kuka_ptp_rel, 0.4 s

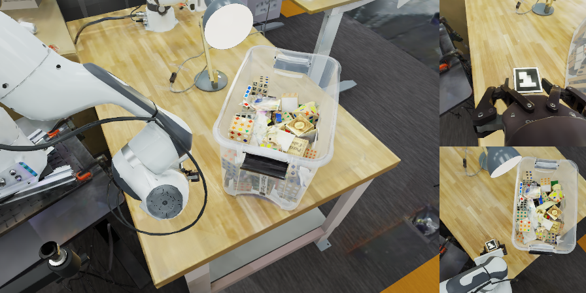R joints -83 33 20 -120 32 123 35, 329 -367 84, 39 56 -73, 82 -57 0, 82. Camera 93 -826 831, 42 46 -78, 74 -68 0

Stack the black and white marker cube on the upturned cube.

PTP_REL {A1 -1.08, A2 -4.04, A3 -0.26, A4 0.58, A5 -0.58, A6 -4.69, A7 1.38}
GRIP(88.2)
